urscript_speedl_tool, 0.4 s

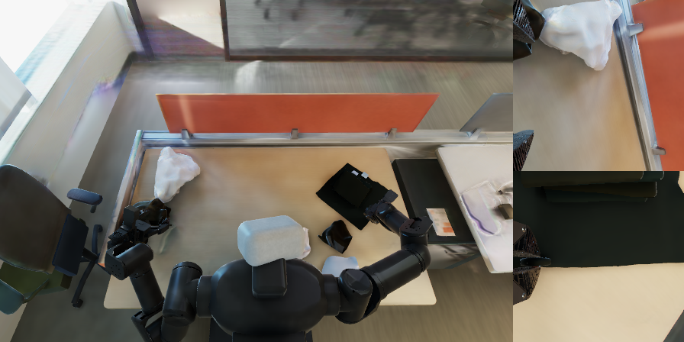R 609 1347 601, 25 93 27, 69 3 -72, 9. L -409 1108 512, 32 57 76, 92 1 -39, 92. Camera 1366, 1 83 55, 100 -1 0

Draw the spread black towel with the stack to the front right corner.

speedl(in_tool([-0.014, 0.026, -0.008, -0.05, 0.00, 0.12]), a=5) # right
rq_move(255) # right
speedl(in_tool([0.000, 0.000, 0.000, 0.00, 0.00, 0.00]), a=5) # left
rq_move(0) # left
